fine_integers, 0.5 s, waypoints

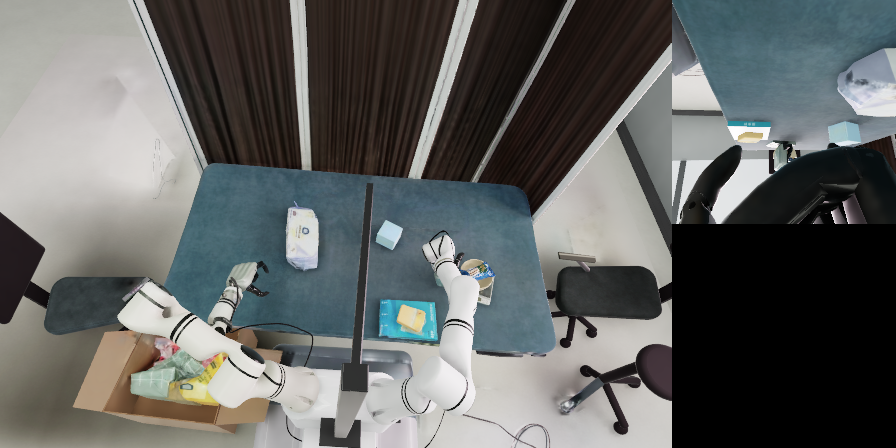R 506 -408 61, 60 -79 -12, -47 -22 -86, 101, tips -37 70 136, -50 155 140, -42 81 86, -56 78 70, -70 82 52. L 345 268 150, 15 -76 -63, 99 17 3, 68, tips 16 81 130, 35 138 146, 30 83 81, 46 89 70, 65 85 63. Camera -173 17 1376, 53 3 -85, 8 -100 2
50600,-40829,6123,-12817,19051,-20259,10088,-3683,6990,13553,-4971,15513,13972,-4225,8053,8565,-5568,7776,6997,-6953,8224,5202,34534,26823,15012,15325,17846,-6980,6790,1628,8140,13035,3475,13758,14645,2958,8311,8122,4570,8863,6985,6493,8501,6322

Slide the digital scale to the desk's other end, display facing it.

42599,-45544,6150,-15494,14359,-17872,10100,-3689,6977,13557,-4971,15515,13971,-4225,8053,8566,-5567,7776,6996,-6954,8223,5204,34534,26821,15012,15329,17838,-6981,6557,1633,8109,13061,3471,13798,14647,2958,8311,8122,4569,8863,6983,6494,8501,6323
